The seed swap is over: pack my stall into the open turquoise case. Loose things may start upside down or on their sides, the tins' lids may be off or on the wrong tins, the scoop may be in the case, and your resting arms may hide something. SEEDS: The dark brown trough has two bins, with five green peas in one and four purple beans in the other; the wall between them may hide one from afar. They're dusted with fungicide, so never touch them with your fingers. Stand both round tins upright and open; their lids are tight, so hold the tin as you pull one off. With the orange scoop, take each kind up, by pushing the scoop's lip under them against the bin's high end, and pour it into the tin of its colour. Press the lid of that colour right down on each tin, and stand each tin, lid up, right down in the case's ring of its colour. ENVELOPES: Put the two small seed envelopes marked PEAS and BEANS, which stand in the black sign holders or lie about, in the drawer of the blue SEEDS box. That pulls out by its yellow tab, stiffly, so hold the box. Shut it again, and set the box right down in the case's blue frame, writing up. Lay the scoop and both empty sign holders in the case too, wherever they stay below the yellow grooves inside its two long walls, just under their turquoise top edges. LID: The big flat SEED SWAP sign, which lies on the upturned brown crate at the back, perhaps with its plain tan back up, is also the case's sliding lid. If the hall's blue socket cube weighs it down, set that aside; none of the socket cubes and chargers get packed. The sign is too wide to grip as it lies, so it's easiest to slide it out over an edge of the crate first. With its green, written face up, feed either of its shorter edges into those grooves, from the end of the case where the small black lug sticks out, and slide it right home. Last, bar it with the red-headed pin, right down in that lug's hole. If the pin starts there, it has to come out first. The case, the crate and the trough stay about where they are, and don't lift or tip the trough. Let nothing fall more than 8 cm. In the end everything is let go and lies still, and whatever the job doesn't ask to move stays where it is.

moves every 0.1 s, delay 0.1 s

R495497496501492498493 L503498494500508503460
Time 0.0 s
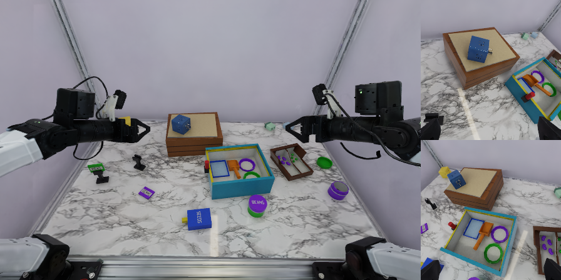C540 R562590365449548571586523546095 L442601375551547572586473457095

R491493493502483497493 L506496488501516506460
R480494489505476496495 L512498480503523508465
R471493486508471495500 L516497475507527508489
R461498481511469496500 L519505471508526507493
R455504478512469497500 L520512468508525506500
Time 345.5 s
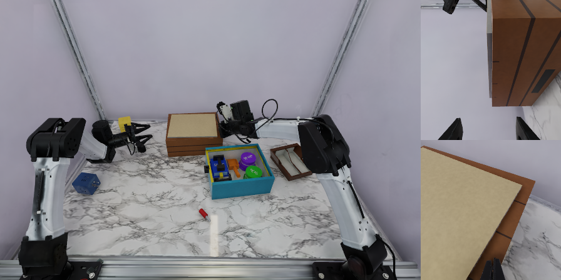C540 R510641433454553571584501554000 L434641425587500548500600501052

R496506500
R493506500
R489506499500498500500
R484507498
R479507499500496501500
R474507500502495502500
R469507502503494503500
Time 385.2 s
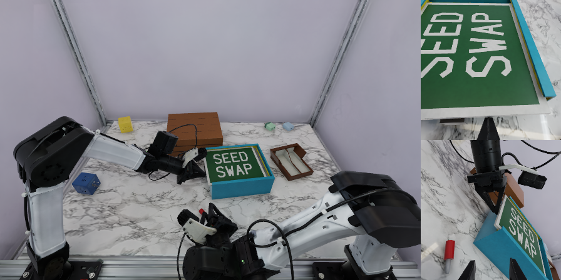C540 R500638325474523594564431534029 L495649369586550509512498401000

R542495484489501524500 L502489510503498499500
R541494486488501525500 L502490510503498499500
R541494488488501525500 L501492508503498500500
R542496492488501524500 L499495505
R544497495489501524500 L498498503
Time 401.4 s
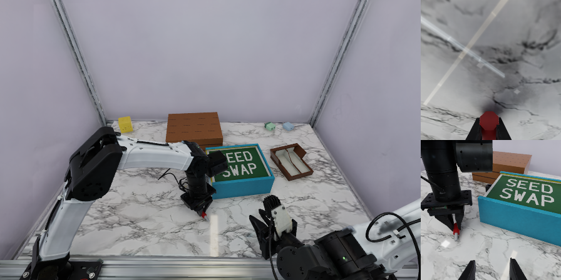C540 R530633320453527584587501549029 L493664339510599487577501564015

L505449508520516491490
L506444509523520490490
L505447510524521490490
L506452513525522490490
L505458517526522490490
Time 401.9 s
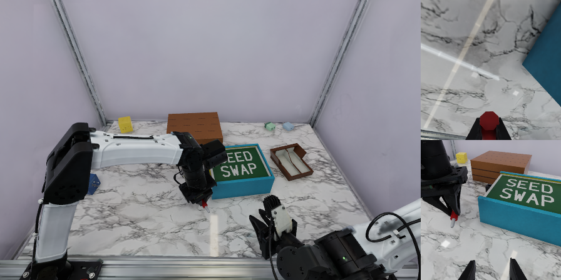C540 R530633320453527584587501549029 L493649342518598507587481545015

L506459519526522489490
L508458523527522488490
L510456526528522487490
L511457528529522487490
L512457528529522487490
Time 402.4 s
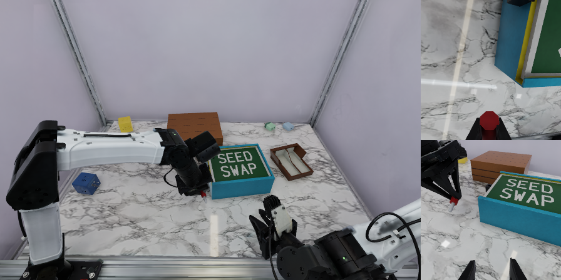C540 R530633320453527584587501549029 L494641346529593522592466519015

L512458529529521487490
L511458532530521486490
L510459534530520486490
L510458535531520485490
L512457534531520485490
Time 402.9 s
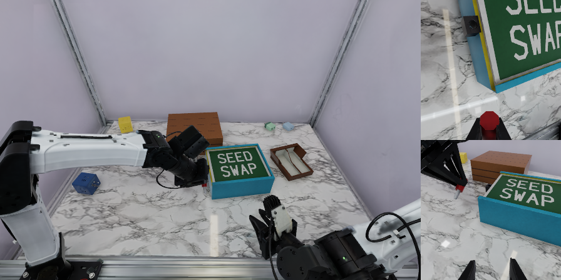C540 R530633320453527584587501549029 L494635353544582535590457487015

L513457532531521484490
L513457530531522484490
L513457529532523484490
L513458528532523484490
L514457527533523483490
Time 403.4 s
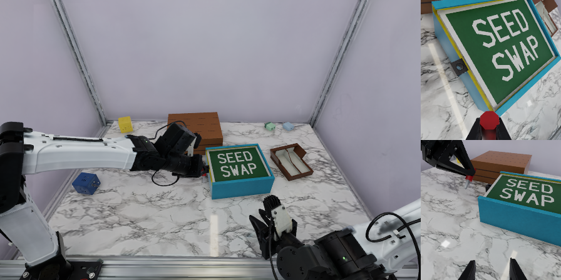C540 R530633320453527584587501549029 L495633363561567543578457455015

L513457525533524483490
L513457523533524483490
L512459521534524483490
L512463520534524483490
L511471517533524485490
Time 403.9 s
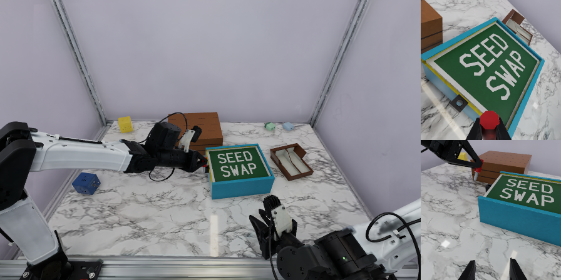C540 R530633320453527584587501549029 L496629370578546542560465428015

L510477516533525486490
L508480513533525486490
L507479510534525486490
L506480507534525486490
L505481504535525486490
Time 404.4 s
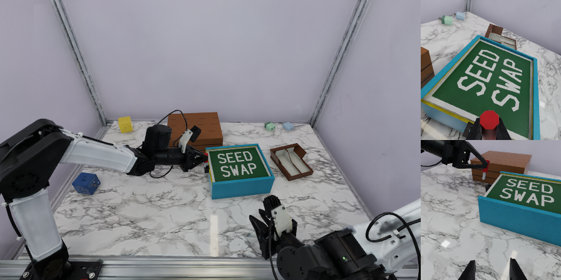C540 R530633320453527584587501549029 L497633376590530531537481409015

L504485502533524486490
L502488501531522487490
L501485499526517489490
L501482498521513491490
L502479499517509492490
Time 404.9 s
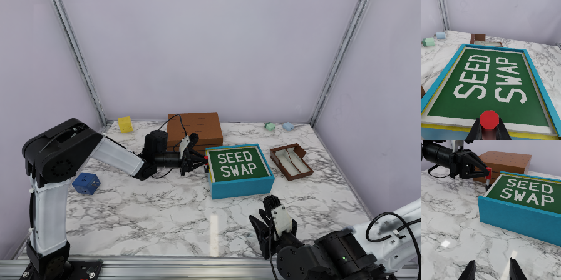C540 R530633320453527584587501549029 L497637376596519518519495402015

L501482501514506493490
L500488503511504494490
L499490504509503495490
L499490505509503495490
L498490505509503495490
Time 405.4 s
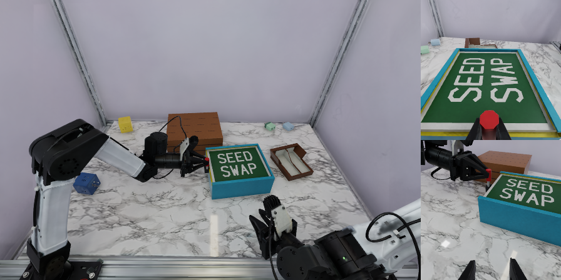C540 R530633320453527584587501549029 L498638376597517515515499401015

L498489505508502496490
L498489505508502497490
L498489505507501497490
L498489505507501497490
L498489505506501497490
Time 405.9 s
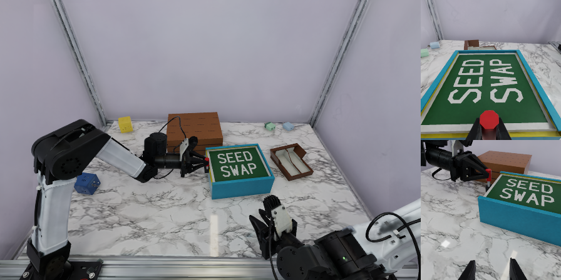C540 R530633320453527584587501549029 L497638376598515514514501401015

L499490505506501497490
L500490503505501497490
L502490502504501497490
L502491501503501498490
L502494500
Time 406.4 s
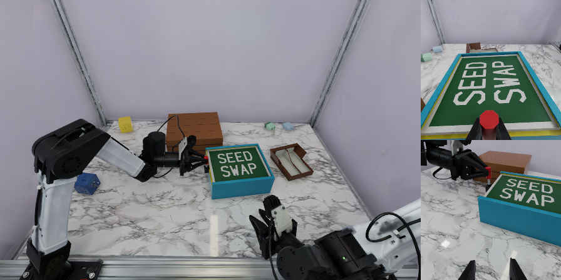C540 R530633320453527584587501549029 L497636377598512514514505401015

L501498500
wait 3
L500507500498500501490
L501513499497500502490
L501516500496500502490
L501518500496500503490
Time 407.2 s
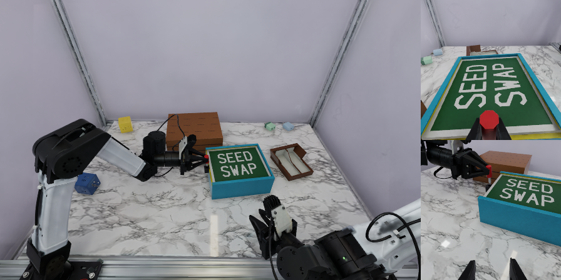C540 R530633320453527584587501549029 L497637377598513514513505401015

L501516500497500502490
L501513500497500502490
L501510500
L501510500
L502511500498500502490
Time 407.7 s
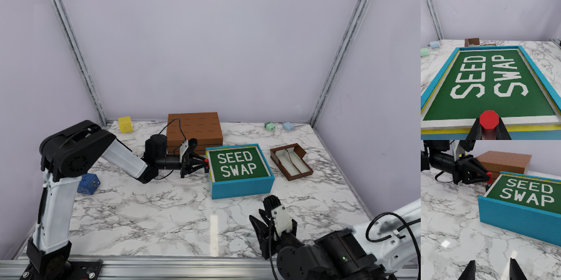C540 R530633320453527584587501549029 L497642377598515513513502401015

L502511500
L501509500
L501506499
L501505499
L501504499
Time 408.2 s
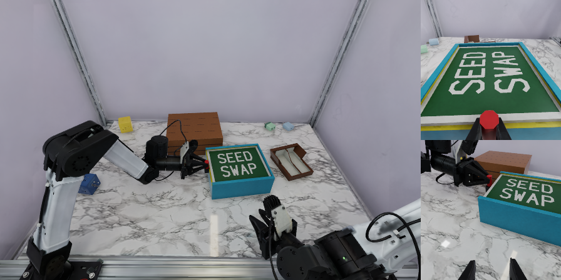C540 R530633320453527584587501549029 L497644378598516513513502401015

L501504499
L501504499
L501504499
L501504499
L501503499
L501503499
L501503500
L500503500
L500503500
L500503500
L500503500
L499503500
L499502500
L499503500
L499503500498500501520
L499502500498500500520
L500502500499500500517
L500498500
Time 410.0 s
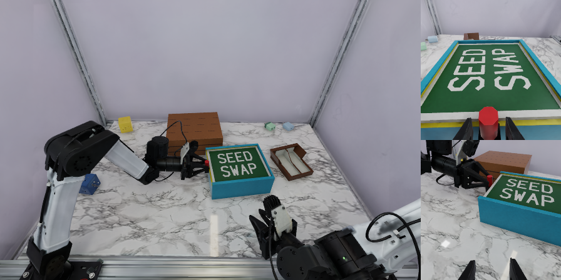C540 R530633320453527584587501549029 L497646377598517513513500401033

L501495500
L500494500
L500486499
L499477499502500498500
L499456499504500497500
L500435500506500496500
L500439500506500495500
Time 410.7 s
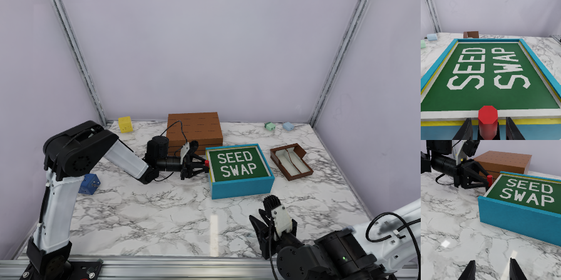C540 R530633320453527584587501549029 L497641377598517513513500401033

L500455500505500496500
L500480500
L499496499
L499495499
L499494499
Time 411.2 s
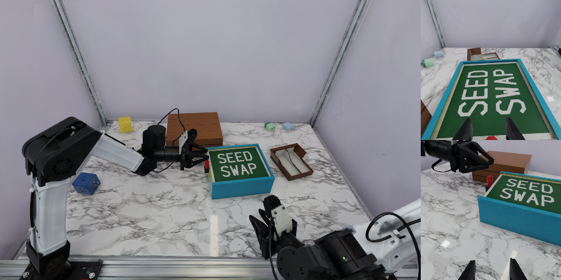C540 R530633320453527584587501549029 L497631378598514514513504401033

L500493499
L500492499
L500492500
L500492500
L500494500
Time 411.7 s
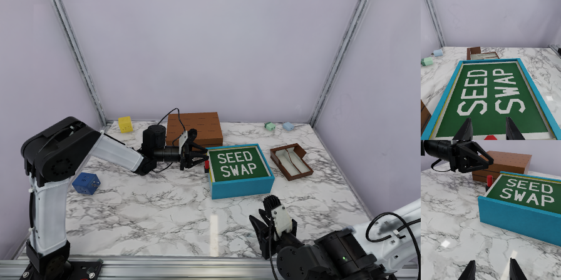C540 R530633320453527584587501549029 L497630377598514514513504401033

L500497500
hold
hold
hold
hold
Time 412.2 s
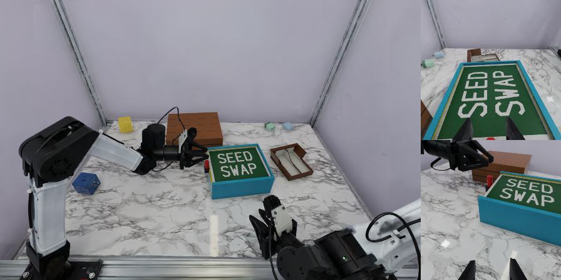C540 R530633320453527584587501549029 L497630377598513514513504401033

hold
hold
hold
hold
hold
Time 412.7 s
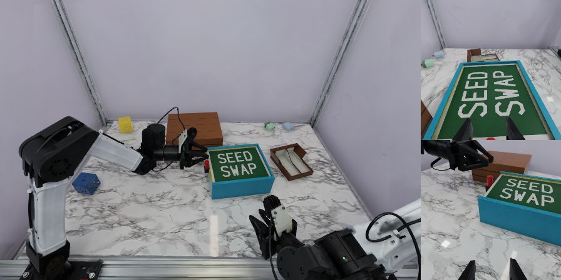C540 R530633320453527584587501549029 L497630377598513514513504401033

hold
hold
hold
hold
hold
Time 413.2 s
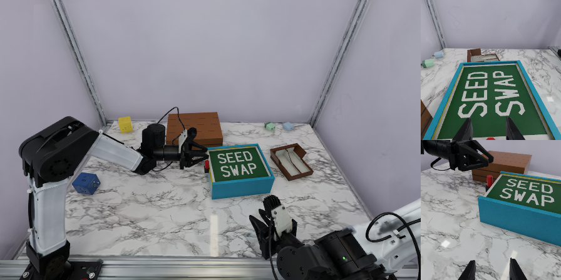C540 R530633320453527584587501549029 L497630377598513514513504401033

done
